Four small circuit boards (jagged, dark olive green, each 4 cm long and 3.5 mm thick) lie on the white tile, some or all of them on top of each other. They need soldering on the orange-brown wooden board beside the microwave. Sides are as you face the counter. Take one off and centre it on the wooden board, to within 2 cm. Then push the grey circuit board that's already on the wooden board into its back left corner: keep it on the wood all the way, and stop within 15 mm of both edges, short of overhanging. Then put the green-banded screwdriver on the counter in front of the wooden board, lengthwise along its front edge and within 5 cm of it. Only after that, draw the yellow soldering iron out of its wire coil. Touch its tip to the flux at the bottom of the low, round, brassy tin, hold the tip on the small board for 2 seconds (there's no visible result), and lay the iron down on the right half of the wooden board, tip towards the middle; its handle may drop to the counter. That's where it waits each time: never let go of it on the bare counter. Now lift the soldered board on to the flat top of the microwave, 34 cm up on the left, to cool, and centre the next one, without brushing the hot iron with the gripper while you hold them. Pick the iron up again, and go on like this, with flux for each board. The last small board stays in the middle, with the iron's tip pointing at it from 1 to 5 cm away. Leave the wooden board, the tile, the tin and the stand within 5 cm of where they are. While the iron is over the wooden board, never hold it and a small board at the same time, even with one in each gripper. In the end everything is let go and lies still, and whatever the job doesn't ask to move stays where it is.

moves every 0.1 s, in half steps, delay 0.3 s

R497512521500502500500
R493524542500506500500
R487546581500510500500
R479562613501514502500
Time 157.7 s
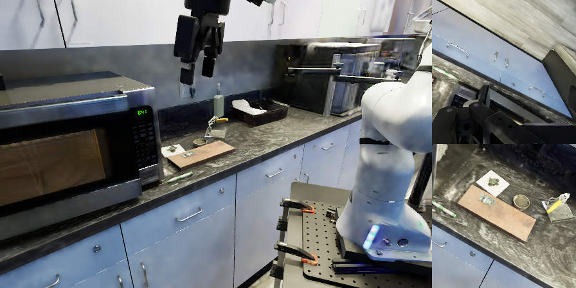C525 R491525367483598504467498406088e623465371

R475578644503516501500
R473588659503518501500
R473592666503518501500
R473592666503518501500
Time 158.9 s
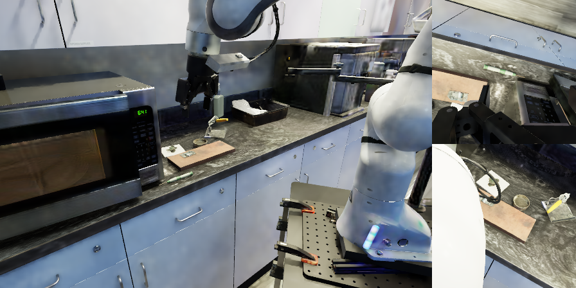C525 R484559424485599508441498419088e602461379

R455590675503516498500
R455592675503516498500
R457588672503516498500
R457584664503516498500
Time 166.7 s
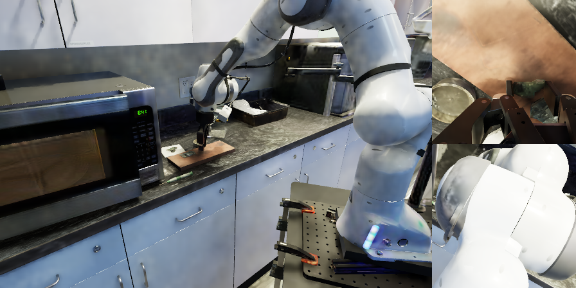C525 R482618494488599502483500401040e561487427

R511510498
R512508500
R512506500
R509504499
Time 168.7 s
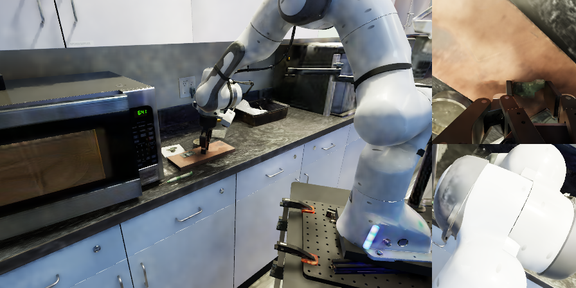C525 R484621493487599503481501402040e561487426

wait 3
R498498501498500501514
R498496501498500501512
R498498501498500501512
R500498500500500500505
hold
hold
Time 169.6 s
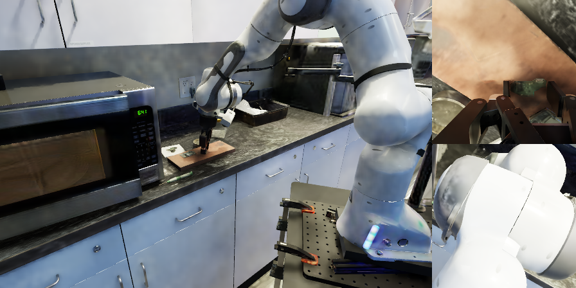C525 R484621493486599503481500402050e561487426

hold
R499478498
R498456497497500499500
R473446479490494506500
R448442459480488513500
R438466451477486517500
R439490456479486516500
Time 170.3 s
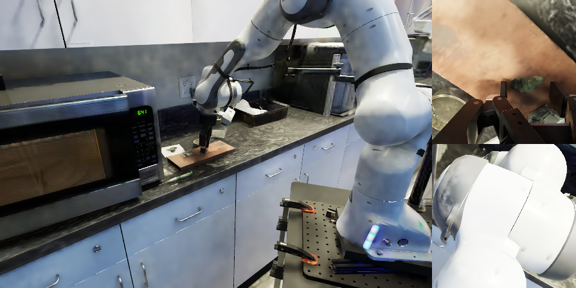C525 R484618493487599502482500402052e562486425

R456518471484490512500
R469536484488492507500
R477544498493496504500
R482544505
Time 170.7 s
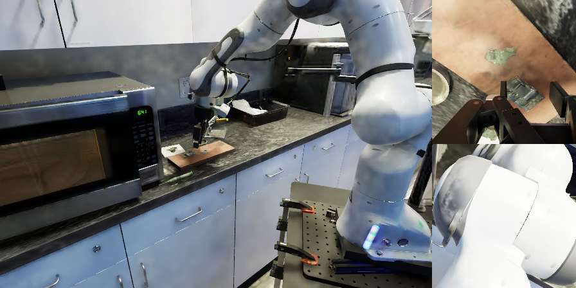C525 R477611486480598492488489401052e564484425

R483538506
R484532508
R482524509
R483518511
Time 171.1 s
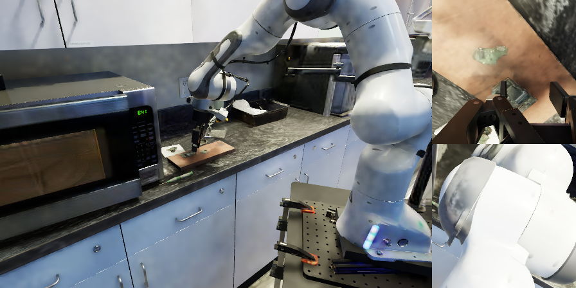C525 R475615484479597488491486401052e563486427

R483516511
R485514510
R485514510
R486514509
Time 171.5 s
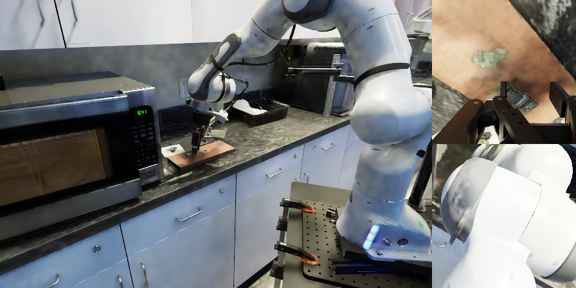C525 R475616484480597487492485402052e563487428

R488512507
R492508505
R497502502
hold
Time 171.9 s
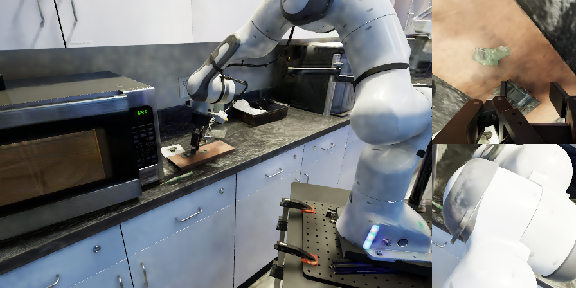C525 R474618484479597487491485402052e562488429

R502496499
R502496499
R503496498
R503496498
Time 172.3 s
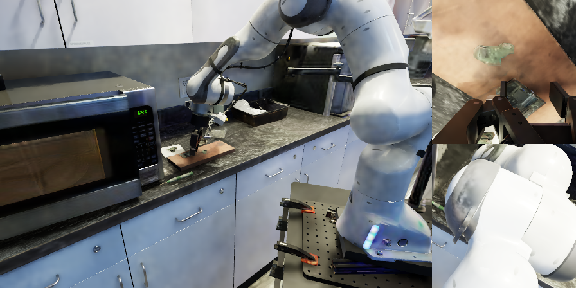C525 R473619485478597487491485402052e562490430

R503496498
R503496498
R503496498
R503496498
R504500495
R505504492
R505506492
R505510492
R506512494
R506512494
R504512495
R504510495
R504510495
R504510495
R504510495
R502508496
R502508496
R502508496
R504508495
R504508495
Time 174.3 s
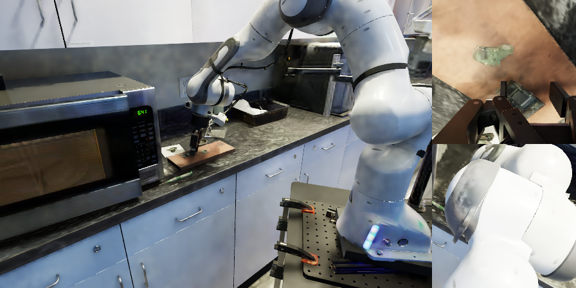C525 R473619485478597487491485401052e562490430

R504508495
R504508495
R504508495
R504508495
R504508495
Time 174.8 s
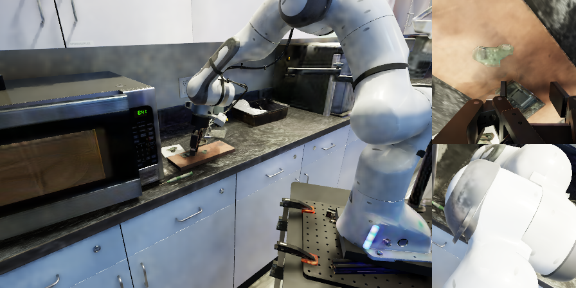C525 R473619485477597488491486401052e562489430

R497508492
R490510488
R483510485
R478510481
R472510478
R469510477
R468510480
R468510483
R469510484
R469510489497506499500
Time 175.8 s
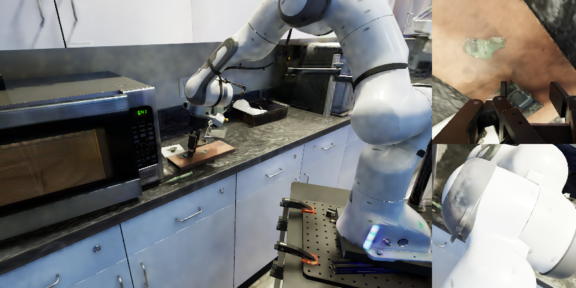C525 R471619482477597488493486401052e561489429

R474510493497506499500
R477510498497506499500
R481512500499506498500
R481510500499506498500
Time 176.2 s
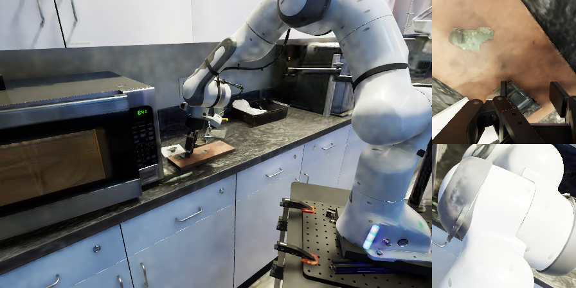C525 R468619480477597488494486401052e560490428

R481510500499506498500
R482510502499506498500
R485512502
R486512504
R489512505
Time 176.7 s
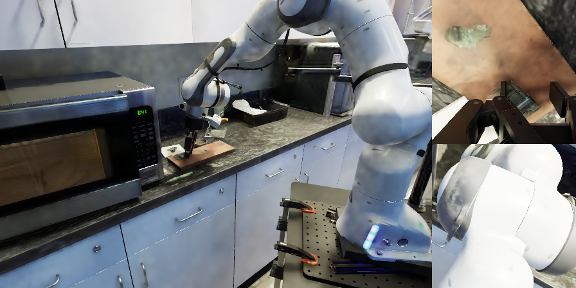C525 R468619479477597488493486401052e560490428

R492512505
R495512503
R498512504
R499510503
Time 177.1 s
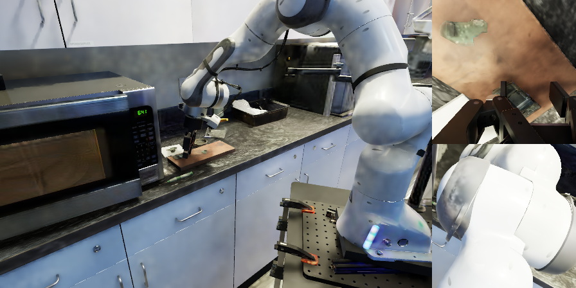C525 R466619479477596488492485401052e559490428

R502510503
R502510503
R502510503
R502510503
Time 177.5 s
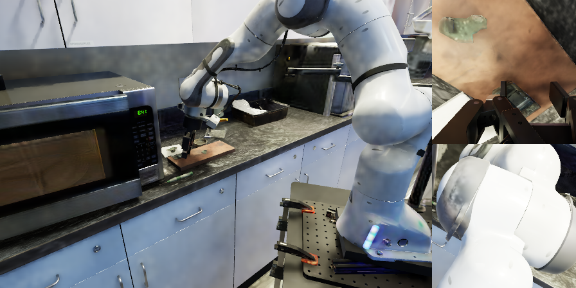C525 R465619479476596488491485401052e559490428

R502510503
R502510503
R504510502
R502508499
R501508494
R501506490
R500506488
R502504489
R504502491
R505500492
R506498494
R507498496
R507498496
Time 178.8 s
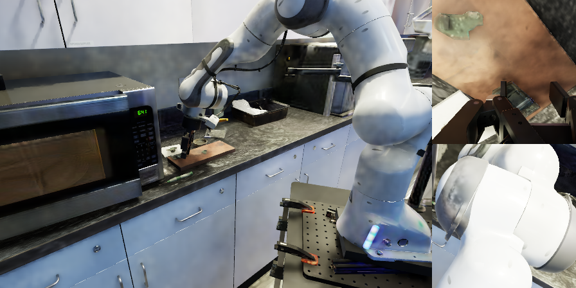C525 R465619478476596488491485401052e558491428

R507498496
R507498496
R507498496
R507498496
R507498496
R508498497
R508498497
R508498497
R508498497
R508498497
R508498497
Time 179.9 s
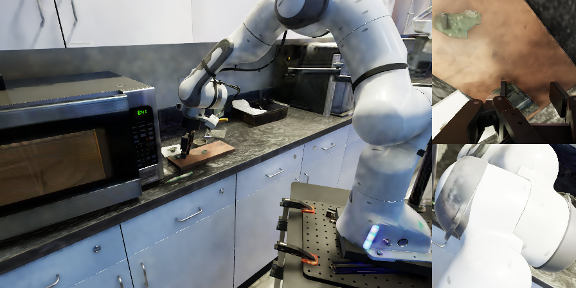C525 R465619478477596488491485401052e558490428

R508478497
R508460497
R509444480501488497500
R507430467505478497500
R509436440511456498500
R512450414516438499500
R516470395519426500500
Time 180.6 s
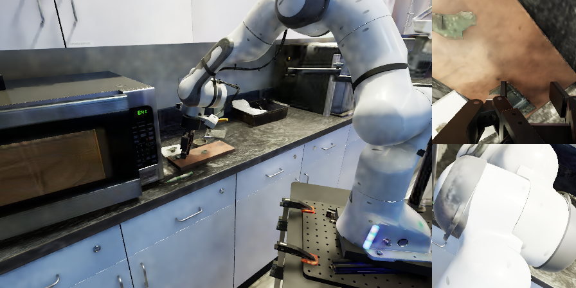C525 R465618476478597487493485401052e558490427

R521482387519420500500
R519490403520426502500
R517492418519432504500
R515496441518444505500
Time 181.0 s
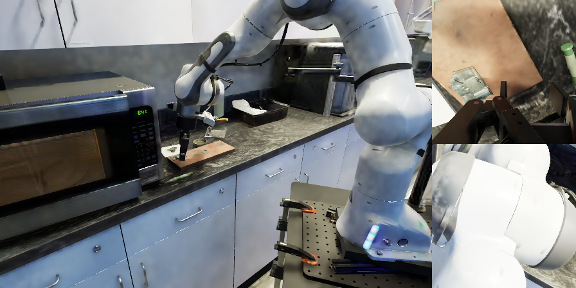C525 R464615464485598487519490402052e559486422

R513498454515452505500
R510502475511466507500
R506506487509476506500
R503506501507484507500
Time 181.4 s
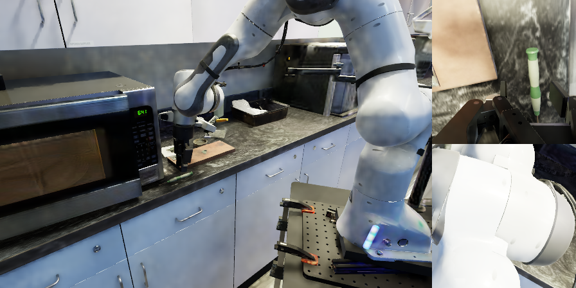C525 R466619449490599489548495412052e558483418

R498508508505488508500
R493506511505492508500
R492506514504492507500
R492504514504494507500
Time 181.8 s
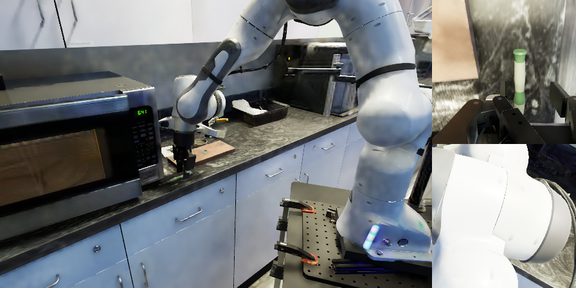C525 R468622445492599490557496418052e557483418

R492500517504494507500
R490496518505494508500
R487490517505494508500
R489490516504494507500
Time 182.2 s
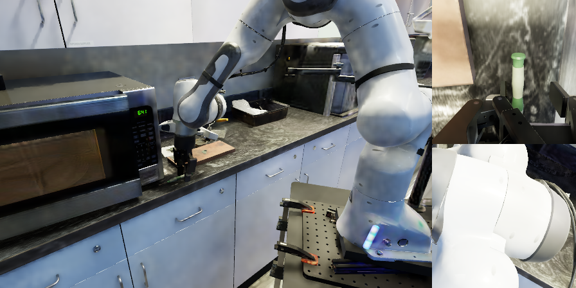C525 R468625445492599490557496418052e557485419

R491490515504494507500
R491490515504494507500
R492490514504496507500
R495492510
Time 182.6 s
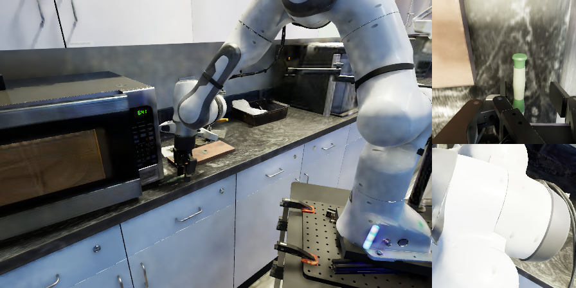C525 R468625445492599490558497418052e556485419

R499494506
R501494502
R502496499
R503496498
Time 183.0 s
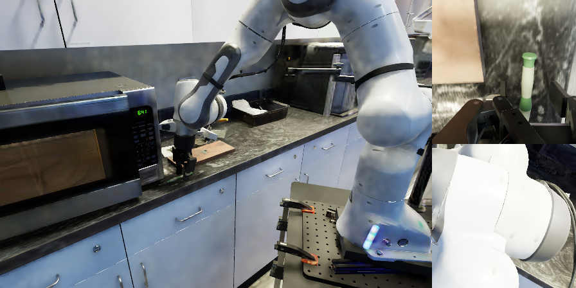C525 R467625447489599492559500419052e557485419

R503496498
R503496498
R503496498
R503496498
R503496498
R502496499
R502496499
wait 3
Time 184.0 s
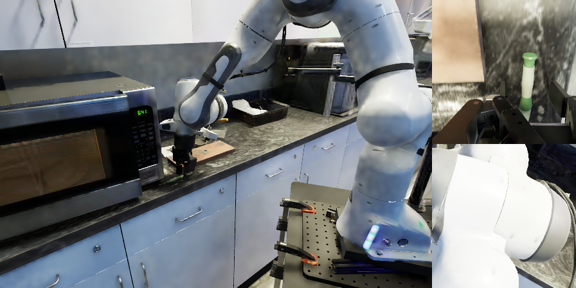C525 R467625447489599492560500420052e557485419

hold
R500500500499500498460
R499502498499500498460
R499502498499500498460
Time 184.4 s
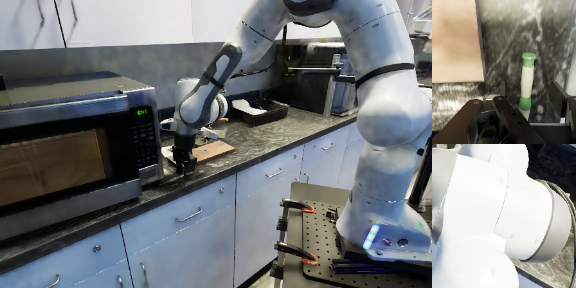C525 R467624447489599492560501420052e557484418

R499502498499500498462
R499502498499500498472
R499502498499500498482
R499502498499500498488
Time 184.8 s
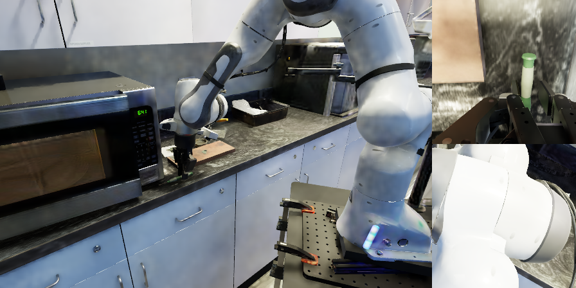C525 R467624447489599492560500420024e557484418

R499502498499500498488
R499480498499500498488
R500458500
R534436512
R567416524
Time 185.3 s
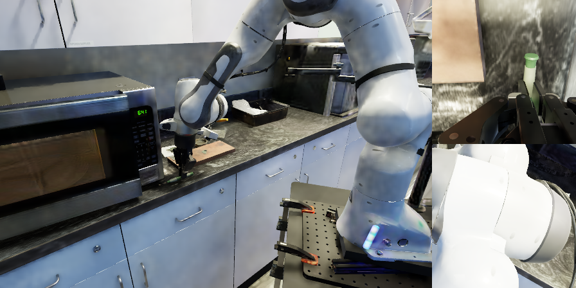C525 R467624447489599492560500420012e557484418

R614432549499496503490
R650452566501494502490
R651474589501492502490
R633488603500492500490
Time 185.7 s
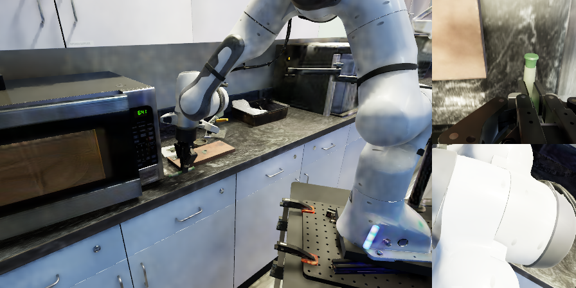C525 R470618449489599491559499419012e561481417

R594496599501494502490
R563502593501494502490
R538516571501494502490
R519528557498494501490
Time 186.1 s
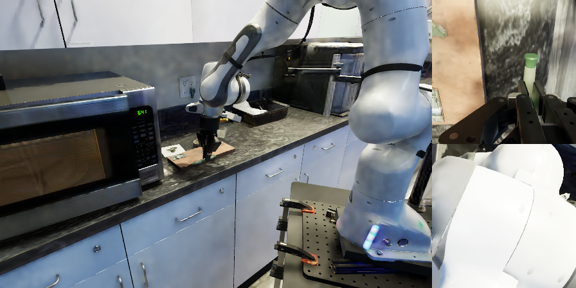C525 R491614463490599491560499420012e572475416

R503538538
R494548528
R491548520
R488544519
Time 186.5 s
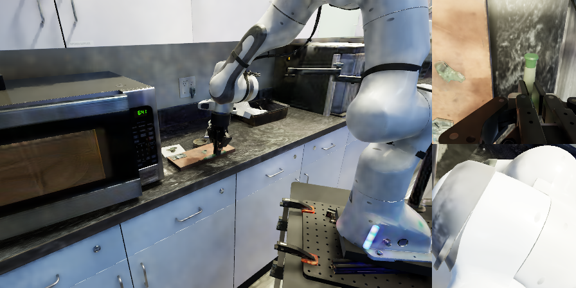C525 R499615473490599492561500421012e574475419

R490538521504496502490
R489532524505496504490
R489528524507496503490
R489524524507494503490
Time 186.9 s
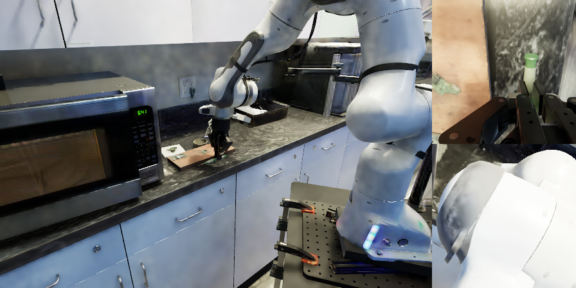C525 R499620473490599489561497421012e573478423

R488520522507494503490
R488516522506494501490
R490514521506496501490
R490512521506496501490
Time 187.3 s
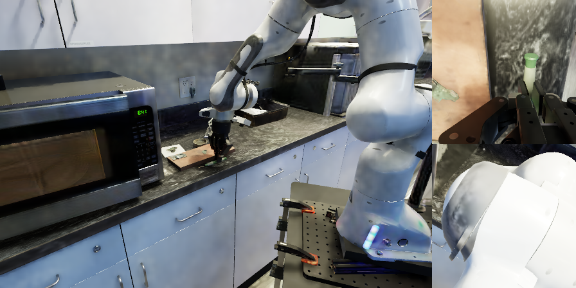C525 R499622473490599489561497421012e572479424

R490512521506496501490
R490510518506496501490
R493510511
R497506507
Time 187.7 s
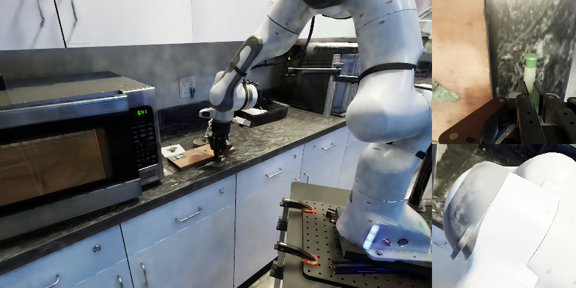C525 R499623474490599489561498421012e572480425

hold
hold
hold
R502498499500500500514
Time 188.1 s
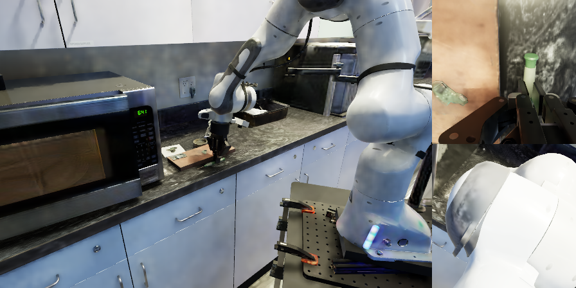C525 R498624476489599491562500422012e571481426

R502498499500500500513
R502498499500500500513
hold
hold
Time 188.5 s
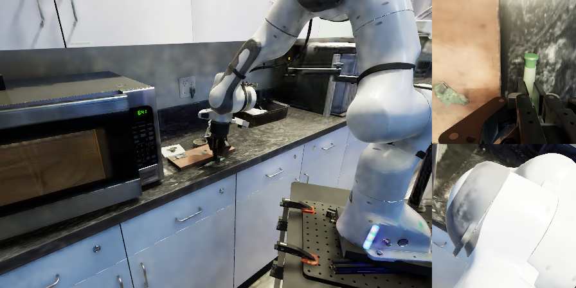C525 R498624476489599491563500422017e571481426

hold
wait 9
R501476497500500500515
R501456497500500500515
R501410497500500500512
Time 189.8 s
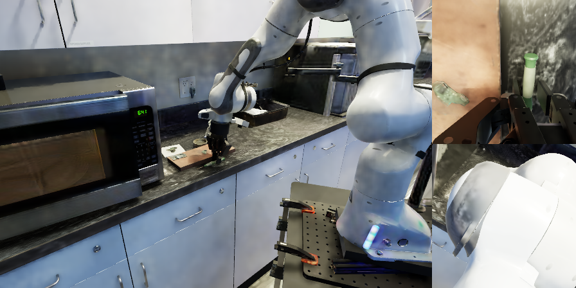C525 R498624476489599491563500422025e571481426

R503370493
R504332495497506499500
R506310498494512499500
R510308520494530499500
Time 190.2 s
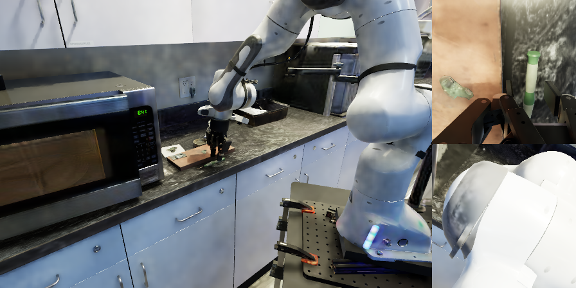C525 R497619478489599493563501422041e572479423

R511316536493548500500
R510358557493568500500
R511396574493582500500
R507444583490588499500
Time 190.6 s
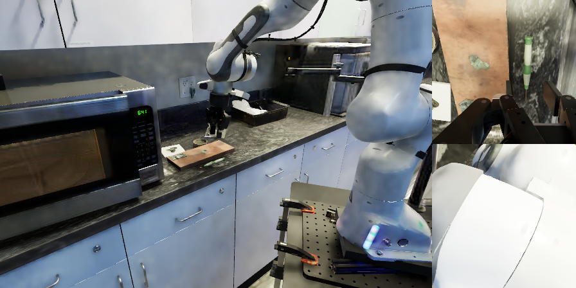C525 R497594481489599495558502418041e578471412

R504476589490592499500
R500496594490592499500
R498508598491592496500
R495514600491592496500
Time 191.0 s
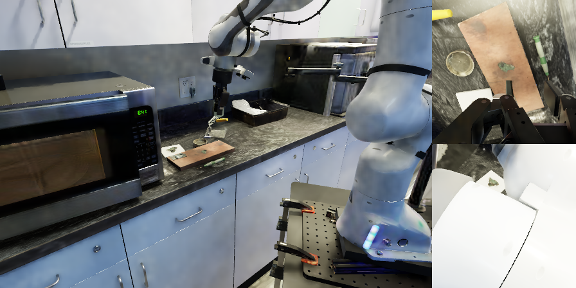C525 R500576492487599500524503403041e581468408

R491514602492592495500
R492514604492592495500
R492512604492592495500
R494514606492592495500
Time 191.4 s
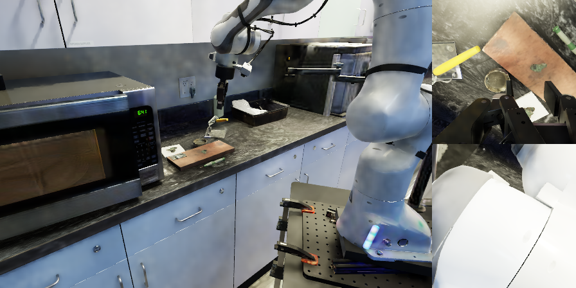C525 R502575507486599504480502402041e580471414

R495518608492592495500
R494536603494590494500
R495552600494586494500
R493578578494568494500
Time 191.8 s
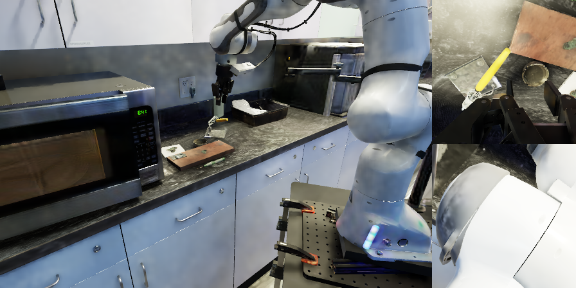C525 R503575521489599508440500420041e576476421

R491596560494550494500
R490598537494532494500
R489590524497520495500
R487574517501512497500
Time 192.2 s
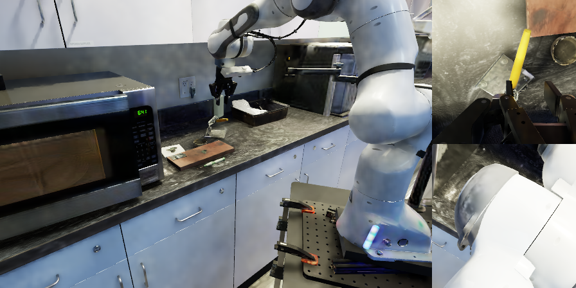C525 R504581534493599510415499448041e571484429

R490560514501510497500
R492548510501508497500
R494540509501508497500
R494534509501506497500
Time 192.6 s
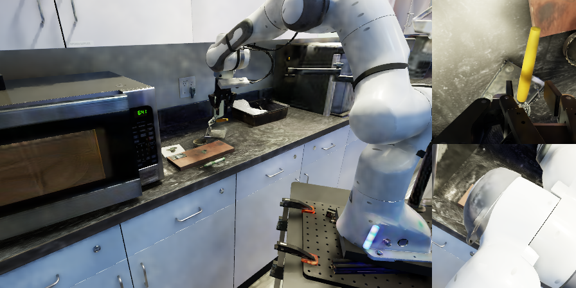C525 R503593536495599509411499455041e567490434

R494532509502506499500
R495530508502506499500
R495528508501506497500
R496524505501506497500
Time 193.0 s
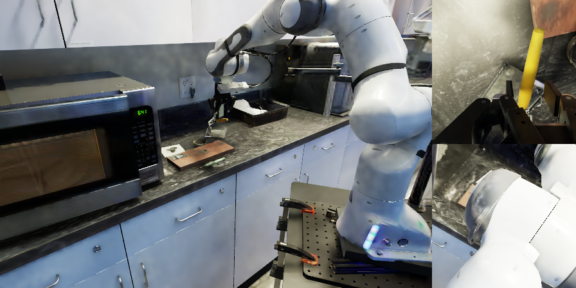C525 R503597536495599509410499456041e566492435

R498520504501506497500
R496516505501506497500
R498516504501506497500
R498516504501506497500
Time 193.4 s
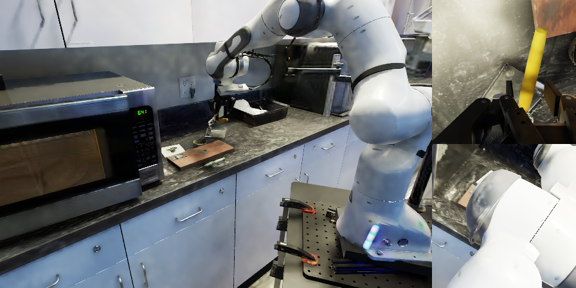C525 R503599537495599509410499455041e566493435

R496514505
R496510505
R497504507
R499500506
